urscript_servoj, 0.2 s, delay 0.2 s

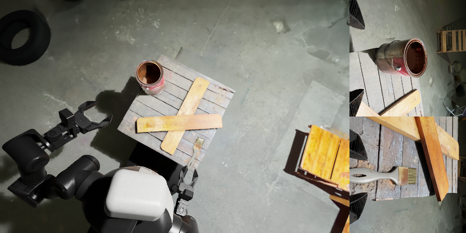R joints 82 -8 3 -144 -1 2 -4, 167 -206 56, 81 6 -59, 7 -100 0, 54. L joints 43 28 96 -161 103 79 0, 271 345 301, 80 -19 -57, -24 -97 -1, 92. Camera 287 -27 1060, 13 6 -99, 45 -89 0
servoj([1.4380, -0.1442, 0.0558, -2.5191, -0.0117, 0.0320, -0.0677]) # right
rq_move(107) # right
servoj([0.7508, 0.4920, 1.6781, -2.8074, 1.8050, 1.3765, -0.0031]) # left
rq_move(0) # left

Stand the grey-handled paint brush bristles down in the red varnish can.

servoj([1.2930, -0.2185, 0.1037, -2.4009, -0.0560, 0.0461, -0.1557]) # right
rq_move(109) # right
